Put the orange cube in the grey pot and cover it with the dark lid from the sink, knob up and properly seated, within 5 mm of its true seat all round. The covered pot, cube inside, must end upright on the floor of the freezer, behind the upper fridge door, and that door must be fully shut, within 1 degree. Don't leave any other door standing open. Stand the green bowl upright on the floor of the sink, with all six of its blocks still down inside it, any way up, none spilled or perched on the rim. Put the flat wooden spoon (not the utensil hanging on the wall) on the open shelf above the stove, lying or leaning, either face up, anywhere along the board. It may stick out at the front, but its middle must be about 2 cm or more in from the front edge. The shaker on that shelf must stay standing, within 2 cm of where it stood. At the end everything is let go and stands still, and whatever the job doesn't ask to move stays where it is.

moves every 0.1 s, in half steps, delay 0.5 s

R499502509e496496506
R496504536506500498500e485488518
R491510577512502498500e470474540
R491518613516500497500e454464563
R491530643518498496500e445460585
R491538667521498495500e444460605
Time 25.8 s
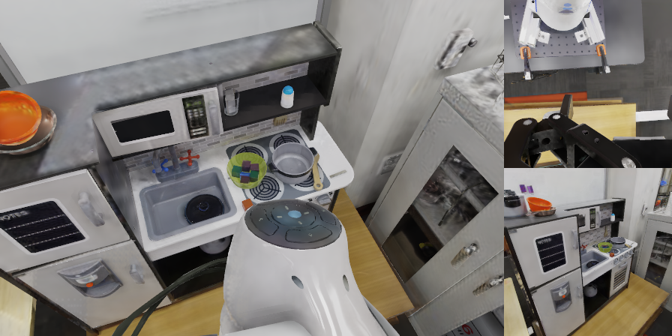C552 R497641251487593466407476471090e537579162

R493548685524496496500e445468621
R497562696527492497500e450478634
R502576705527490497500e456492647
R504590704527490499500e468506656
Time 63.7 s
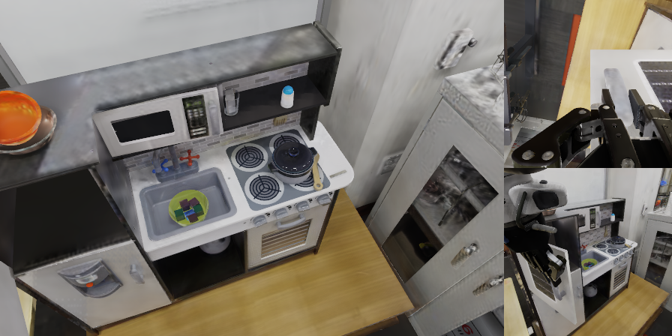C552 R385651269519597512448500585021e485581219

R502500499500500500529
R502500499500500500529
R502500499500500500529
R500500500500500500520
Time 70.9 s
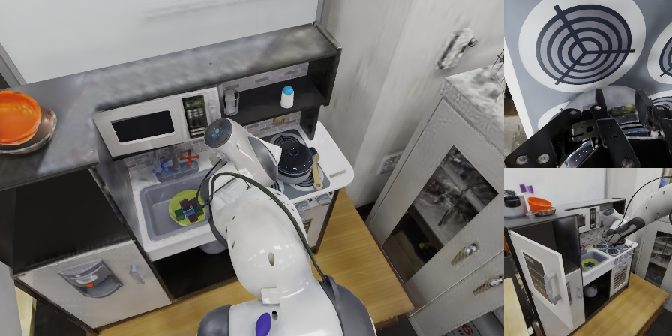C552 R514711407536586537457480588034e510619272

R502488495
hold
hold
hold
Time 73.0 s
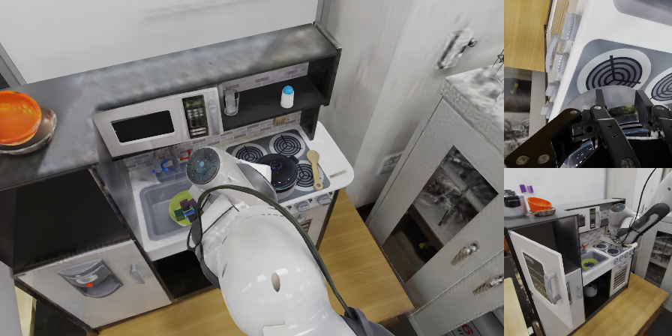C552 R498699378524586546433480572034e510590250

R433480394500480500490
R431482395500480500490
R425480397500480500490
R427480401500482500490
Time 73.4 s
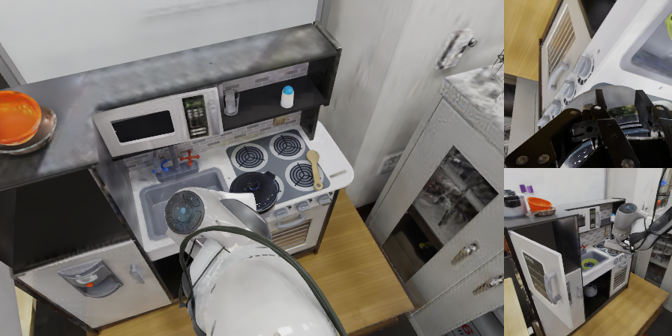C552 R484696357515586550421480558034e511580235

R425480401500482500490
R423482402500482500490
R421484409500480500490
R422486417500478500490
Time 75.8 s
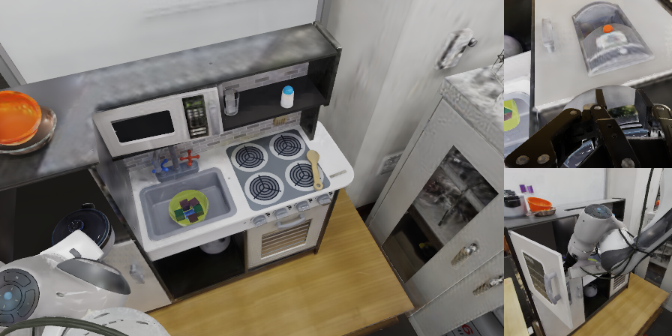C552 R401690329475585546403479487034e495583234

R493520511
R497514503
R499504498
R501504497
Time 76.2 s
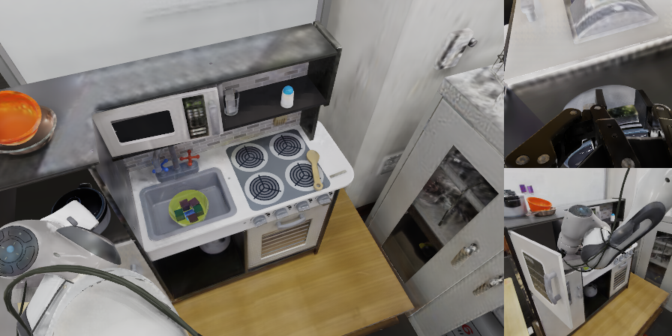C552 R394692344476586546403479487034e490591243

R501504497
hold
hold
hold
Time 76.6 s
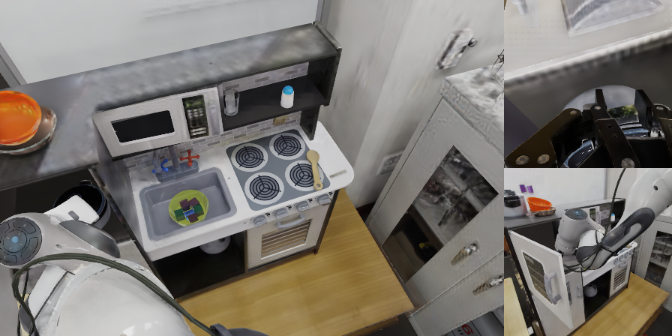C552 R393694346475586545403479487034e488594246

hold
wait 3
R500500500500498500518
R500500500500498500518
R500498500500500500518
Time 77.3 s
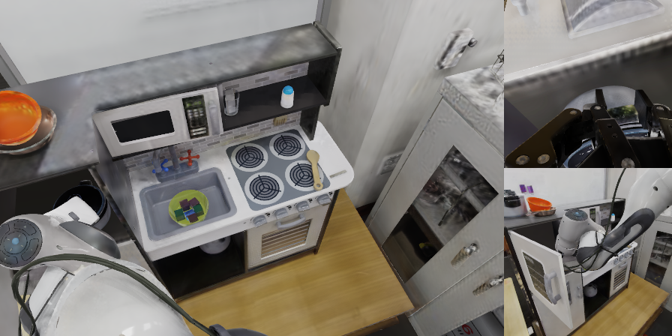C552 R393695345475586545403479487034e488594246

R500498500500500500511
R506488475
R512478449
R525444438
R535418449
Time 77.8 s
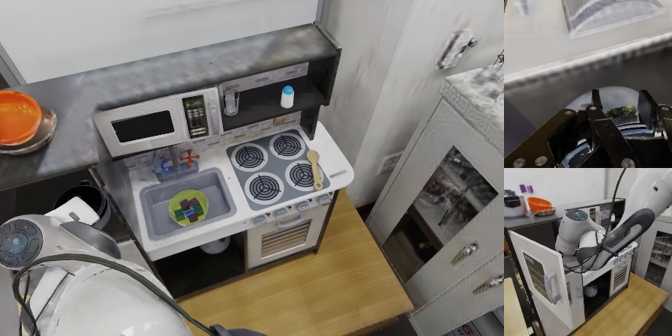C552 R394695345475586545403479487049e489593245

R547388466
R550376467
R544380469
R537396468
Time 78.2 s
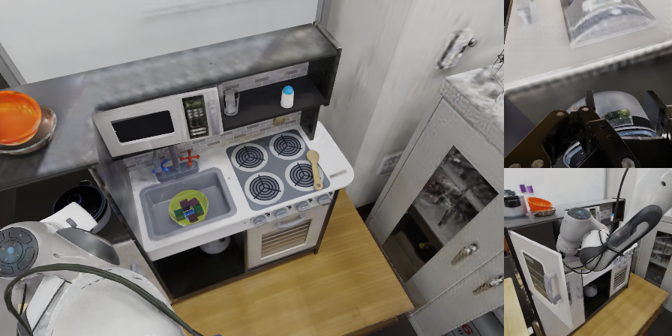C552 R395690337475586545403479486052e492588240

R519414464496502499500
R509418461495506498500
R492418448494508496500
R482418443494510496500
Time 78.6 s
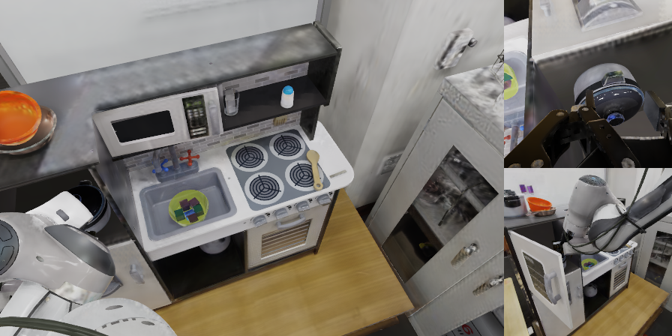C552 R405664332475585546403479487052e501578226

R468426433492514494500
R460430429490516495500
R446436426490516495500
R439442424491518493500
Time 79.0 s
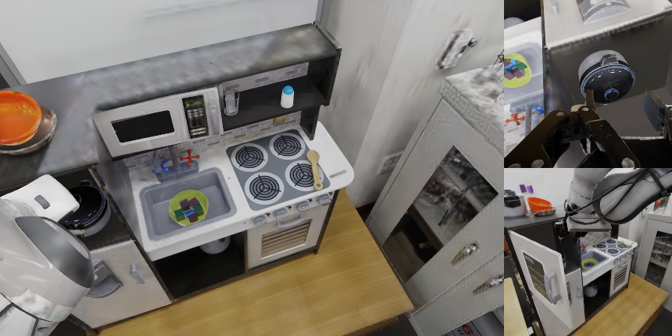C552 R407646323478587545402480491052e505573214

R430452423488520491500
R428454422489520493500
R425456420489522493500
R424460412488524491500
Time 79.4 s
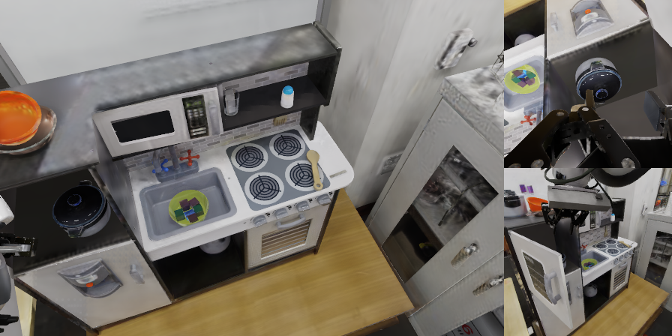C552 R399631308485590541402483502052e504573211

R430472415487522492500
R441482428487522492500
R465506449491518493500
R476524457492516494500
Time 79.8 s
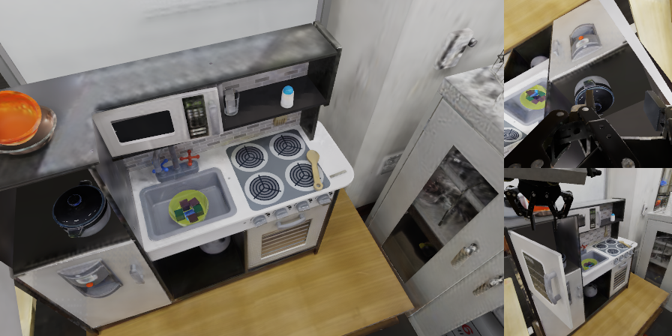C552 R385622291495593536402488518052e494577216

R503552480495512498500
R520570491492510496500
R527574497495508498500
R520560495496508499500
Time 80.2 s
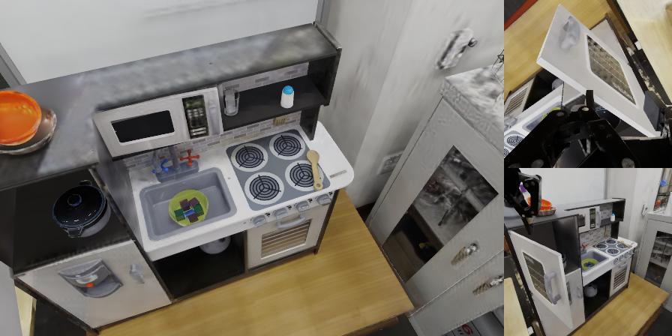C552 R373619274506596527406496534052e481584221

R511526494
R505506496
hold
hold
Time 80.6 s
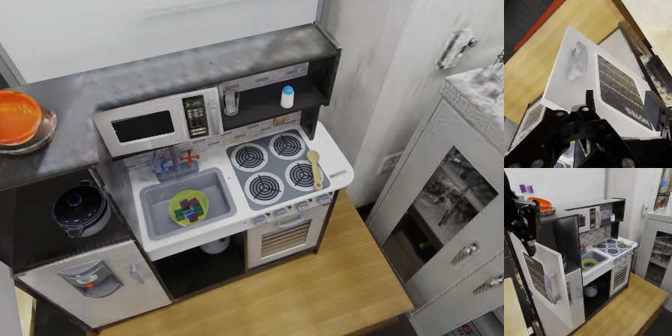C552 R375632272511597523409500541052e479585222

hold
hold
R521506512500496500500
R540512522502494499500
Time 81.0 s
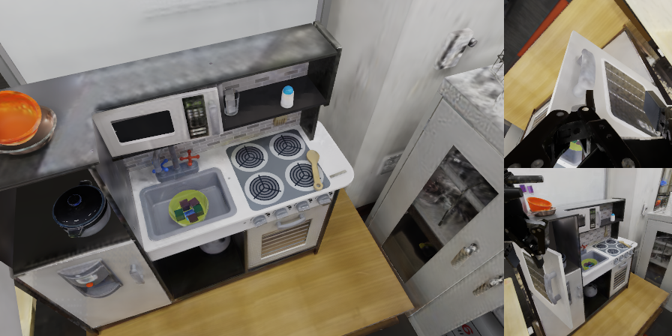C552 R376636271511597522410500543052e483583221

R561510534502488499500
R567504534504482499500
R576500547504478501500
R579502557504474501500
R577504568504472501500
R568504573504472501500
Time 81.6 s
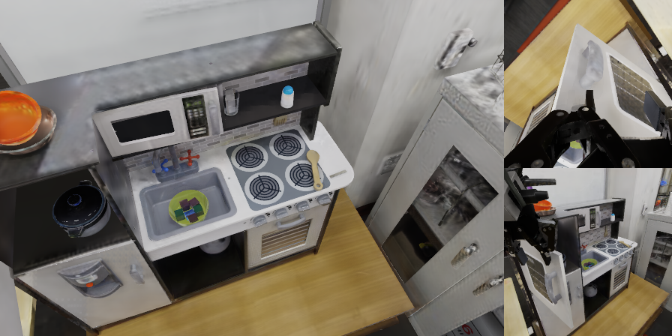C552 R383637275511597523408501538052e488580219

R558502579504474501500
R553502583504474501500
R540502590504474501500
R535502592504472501500
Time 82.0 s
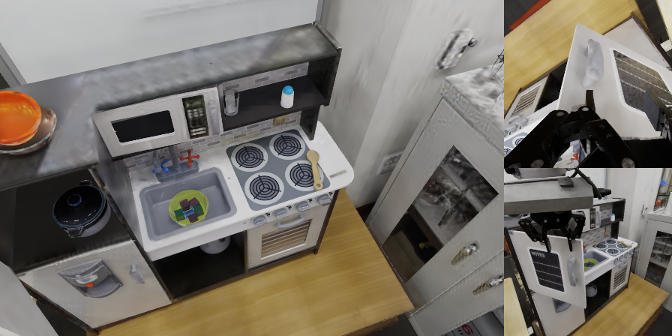C552 R399637287507596528402501521052e499574212

R523502594504474501500
R512502595504474501500
R501500587504476501500
R498498577504480501500
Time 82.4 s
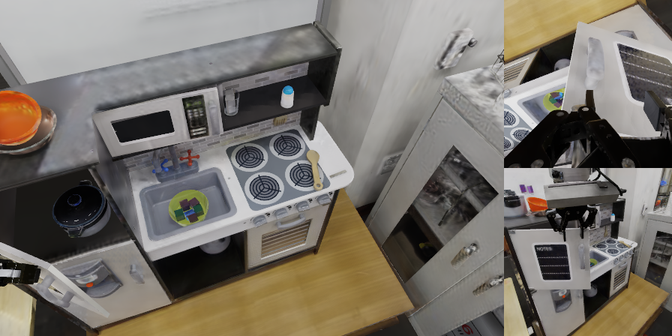C552 R411637305501595532400500502052e504572211

R492498562503484501500
R490500556503486501500
R488500549503488501500
R487500543502490499500
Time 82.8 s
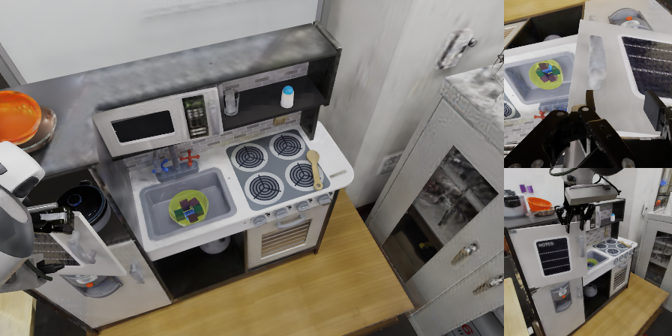C552 R415637324494594534401500483052e504574217

R490498527502492499500
R495498517
R498500507
hold
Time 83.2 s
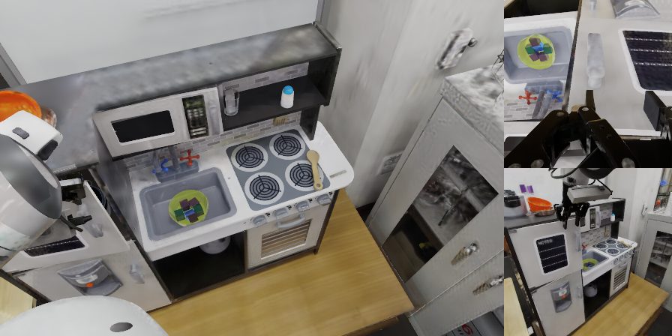C552 R414637336490593535404500473052e502576224

hold
hold
hold
hold
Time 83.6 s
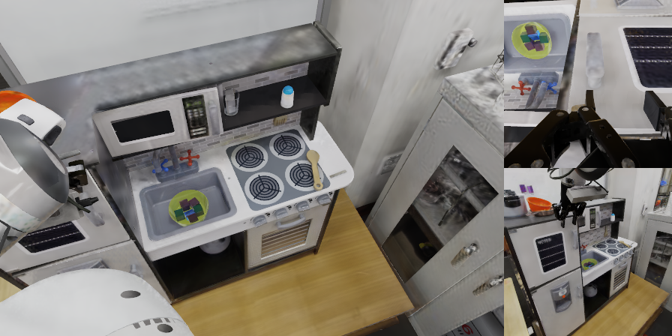C552 R413637340489593536405500470052e501578228

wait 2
R505498485500500500482
R513498470500500500482
R545498461500500500486
R575500461500502500495
R597504481
R595510492
R605526514501502502500
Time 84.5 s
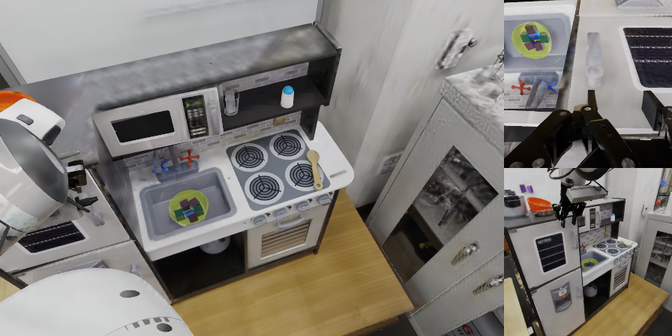C552 R413637338489593536405501470039e503577225

R616540529
R622554544
R618558552501502502500
R611560556
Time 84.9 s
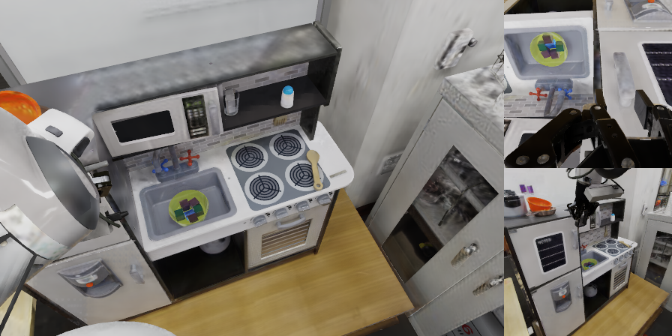C552 R430637335490593536404501470034e508573216

R609564557503502501500
R606564560
R607564562501502502500
R605564563501504502500
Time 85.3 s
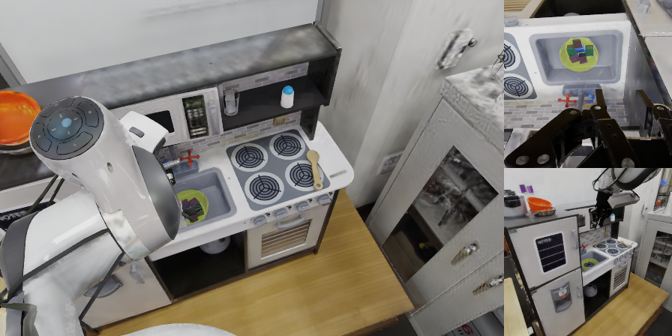C552 R454646344490592538404501472034e513572214

R606564565503504501500
R604566561505504502500
R604566559505506502500
R605568558505508502500
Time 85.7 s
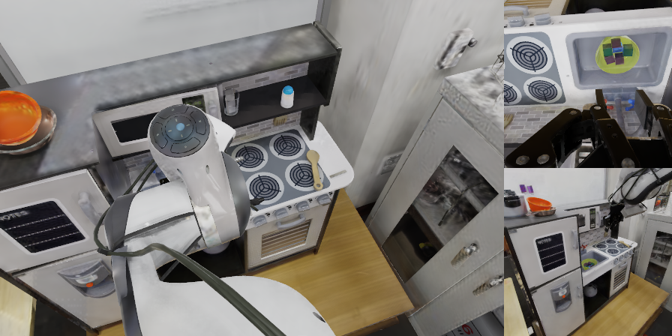C552 R477660357490591539404501474034e515574222

R604568559507508502500
R602568560510510503500
R603570557510512503500
R600570556510512503500
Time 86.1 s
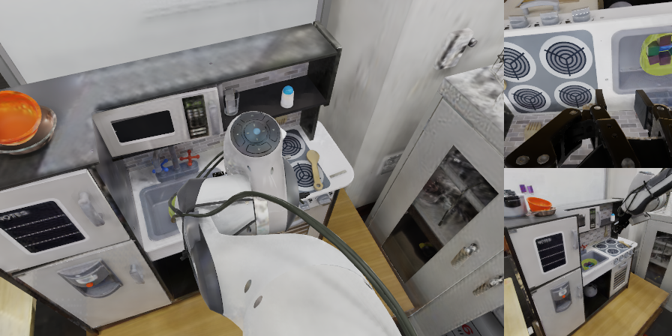C552 R500674371491590543403501478034e519579234

R600570556510512503500
R595568553510512503500
R591566553510512503500
R567546540507508502500
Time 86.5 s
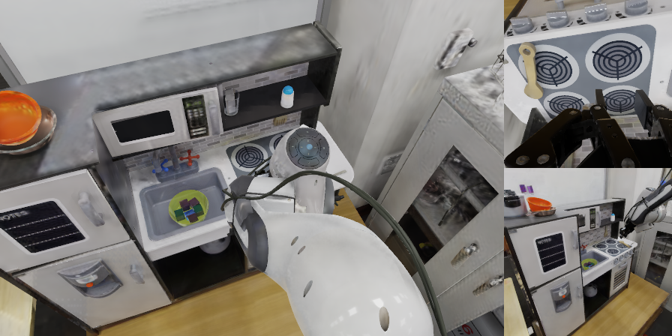C552 R522689384494587549401501485034e525587247

R546532528505506502500
R516508509
R504500501
R499496496
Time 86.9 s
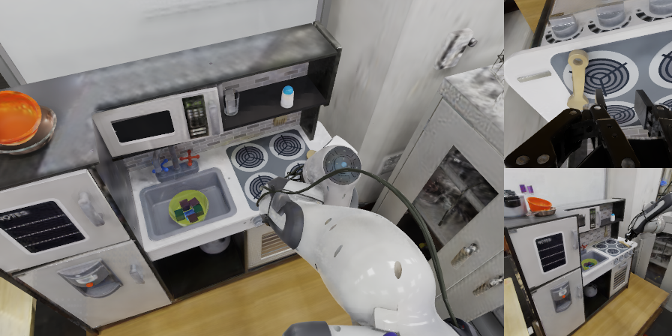C552 R543703395498583555400501494034e532598258

R499496496
R502498495
R502498493
R501498496
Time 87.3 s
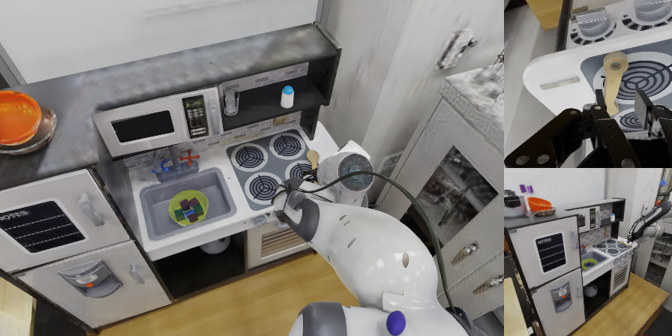C552 R549708399499582558400501497034e536605263

hold
hold
hold
hold
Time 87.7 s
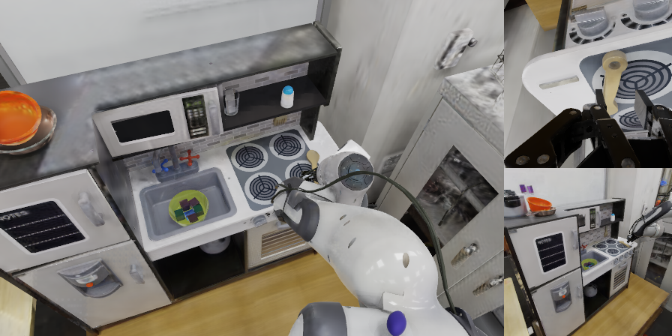C552 R549708399498582558400500497034e536604263

R500520513
R499538526
R501550538
R501546540
R502526525
R501514515
